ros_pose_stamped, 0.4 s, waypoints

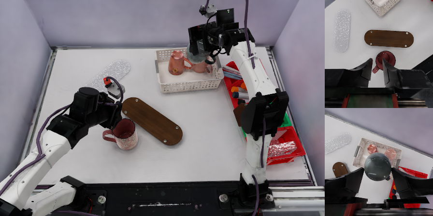R 536 -163 245, 70 34 -62, 41 -91 -4, 89. L 263 165 178, 65 -44 -62, -57 -82 -1, 35. Camera -173 2 946, 52 -1 -86, -1 -100 0
right_pose: {position: {x: 0.5363, y: -0.1632, z: 0.2451}, orientation: {x: -0.883, y: -0.177, z: -0.421, w: 0.110}}
right_gripper: {position: 0.0888}
left_pose: {position: {x: 0.2634, y: 0.1653, z: 0.1780}, orientation: {x: 0.859, y: -0.271, z: 0.416, w: 0.126}}
left_gripper: {position: 0.0350}

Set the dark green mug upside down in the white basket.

right_pose: {position: {x: 0.5237, y: -0.1732, z: 0.2342}, orientation: {x: -0.890, y: -0.256, z: -0.374, w: 0.047}}
right_gripper: {position: 0.0478}
left_pose: {position: {x: 0.2605, y: 0.1703, z: 0.1624}, orientation: {x: 0.868, y: -0.280, z: 0.395, w: 0.110}}
left_gripper: {position: 0.0358}
